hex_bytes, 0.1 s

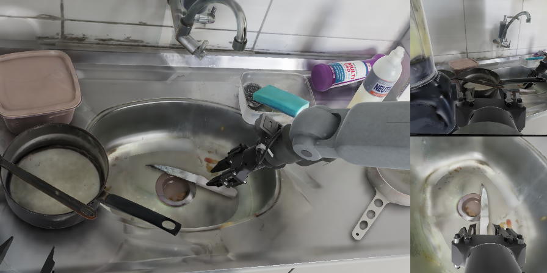R 219 933 595, -46 88 13, 28 0 96, 38. L -107 707 294, 16 31 94, 99 0 -17, 62. Camera 976, 17 78 60, 98 -21 0

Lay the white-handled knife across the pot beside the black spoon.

7DF80982B8008008009318008008008008008004F7
